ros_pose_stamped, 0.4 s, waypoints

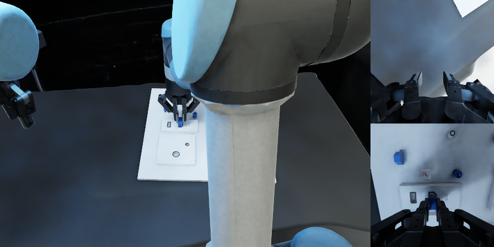R 522 -93 54, -8 -1 -100, -19 -98 2, 11. L 328 247 311, 0 2 -100, -69 -72 -2, 36. Camera -124 0 723, 67 -11 -73, -16 -99 0
right_pose: {position: {x: 0.5225, y: -0.0927, z: 0.0543}, orientation: {x: 0.995, y: -0.096, z: -0.038, w: 0.007}}
right_gripper: {position: 0.0112}
left_pose: {position: {x: 0.3282, y: 0.2466, z: 0.3105}, orientation: {x: -0.928, y: 0.373, z: 0.002, w: 0.011}}
left_gripper: {position: 0.0359}

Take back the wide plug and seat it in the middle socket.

right_pose: {position: {x: 0.5207, y: -0.0937, z: 0.0502}, orientation: {x: 0.995, y: -0.096, z: -0.017, w: 0.002}}
right_gripper: {position: 0.0000}
left_gripper: {position: 0.0357}
